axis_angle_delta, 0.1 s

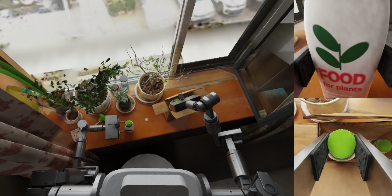R 530 -180 272, 47 19 -86, 37 -93 0, 30. L 412 135 89, 12 -99 -12, -99 -12 -2, 57. Camera 71 20 1309, 42 0 -91, 1 -100 1

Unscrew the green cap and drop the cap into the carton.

right position: 0.2 0.1 -1.4; rotation: -0.48 0.80 0.36 1.2; gripper: 0.0
left position: -0.1 -0.1 0.4; rotation: 0.71 -0.70 -0.06 1.6; gripper: 1.8
